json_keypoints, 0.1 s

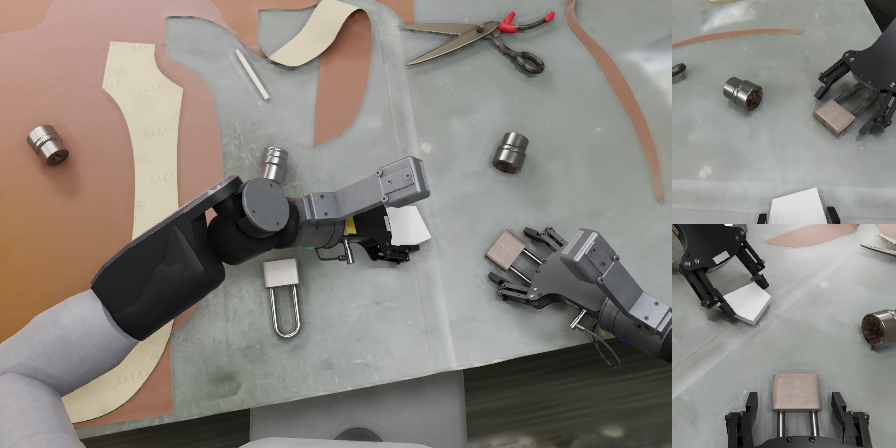R 311 -211 18, 52 62 -59, 76 -65 -1, 70. L 355 -60 25, 15 -67 -73, -98 -22 0, 59. Camera 154 6 867, 24 3 -97, 0 -100 -3
{"right": {"points": [248.7, -285.4, 88.7, 276.7, -181.9, 18.4, 345.6, -240.4, 17.8]}, "left": {"points": [337.4, 19.7, 112.4, 316.5, -69.0, 25.0, 393.3, -52.0, 24.9]}}

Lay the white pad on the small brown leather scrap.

{"right": {"points": [252.1, -281.6, 86.1, 286.4, -182.8, 16.1, 343.8, -231.5, 16.0]}, "left": {"points": [337.7, 20.3, 109.7, 323.2, -67.0, 22.0, 388.5, -52.3, 22.1]}}
